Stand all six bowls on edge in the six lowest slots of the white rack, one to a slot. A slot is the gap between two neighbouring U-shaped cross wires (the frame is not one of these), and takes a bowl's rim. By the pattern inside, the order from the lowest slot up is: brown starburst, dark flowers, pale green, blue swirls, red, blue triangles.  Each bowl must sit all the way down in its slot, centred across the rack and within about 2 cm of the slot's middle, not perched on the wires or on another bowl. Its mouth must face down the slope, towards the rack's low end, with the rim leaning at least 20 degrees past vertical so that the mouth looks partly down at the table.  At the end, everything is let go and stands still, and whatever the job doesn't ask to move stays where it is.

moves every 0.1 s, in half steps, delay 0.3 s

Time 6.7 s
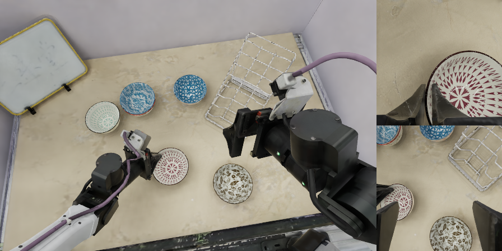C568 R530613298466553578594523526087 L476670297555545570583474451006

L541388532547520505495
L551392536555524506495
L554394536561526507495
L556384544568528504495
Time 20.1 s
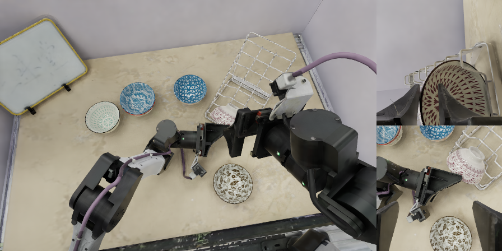C568 R530613298466553578594523526087 L532661312600499492502598518020

L500508507496496501500
L500508507
L499508506
L499508506
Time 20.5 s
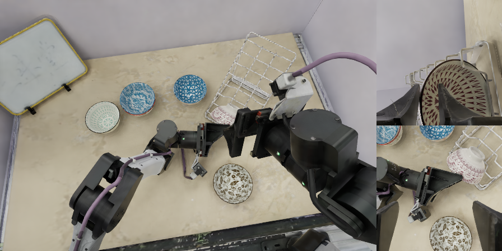C568 R530613298466553578594523526087 L532661312600499493502598519020

L499508506
L499508506
L499508506
L499508506
L499508506
L499508506
R505518497500490500500 L499508506496498501536
R512538492501480502500 L499508506496498501536
R517560486502466503500 L496486493500502500526
R518566480506454505500 L493450471511510495500
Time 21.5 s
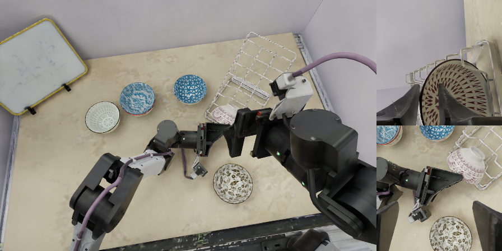C568 R530613298466553578594523526087 L532661313600500494501598518030

R510562479511442509500 L477434452513510494500
R499560477513432513500 L462422437513508494500
R490564475515432512482 L452408443510504493500
R484564472515432512482 L450392459510502490500
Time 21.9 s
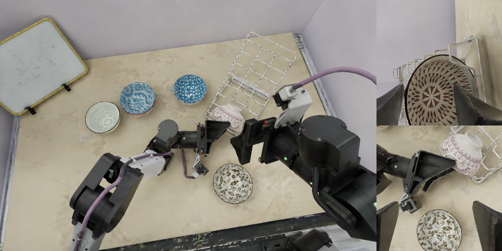C568 R536627296457556571590524535087 L531664313600503499497599511057

R479554473517438510486 L459388472513504487500
R479552473520446511480 L458396480508500487500
R479556476518452509481 L455406480502500489500
R479570473516458509486 L449412479498496489500
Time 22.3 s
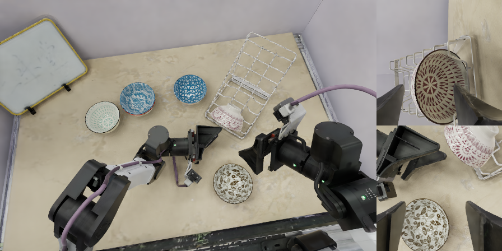C568 R539640293439554558578528556070 L522660310600506505494600503057

R482548481513468508500 L467412479505502489500
R483550485513472508481 L465410485501498487500
R481554486514474507481 L464416490495496489500
R484552487512478507486 L465424488495496489500
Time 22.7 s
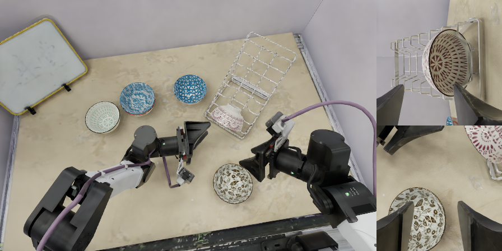C568 R538652289429551549567528568051 L513656311599507514494600492057

R488534489509484506500 L459420496490492490494
R489500498511488505500 L458420502488488489494
R489488502511490505500 L454424507482484491489
R492492498506492505500 L450426512479482490493
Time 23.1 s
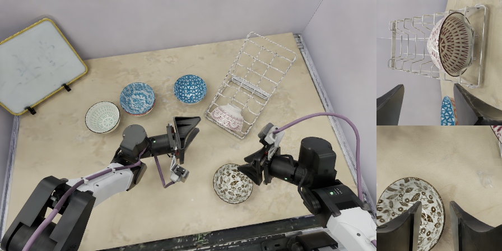C568 R537661287425550544562528574032 L507652314597508523496598480055

R492494496505492504500 L450428515476480490489
R491496494503492505500 L451436517474480491493
R493498493502494503500 L454438517474480491489
R496500493 L456434520476480490493
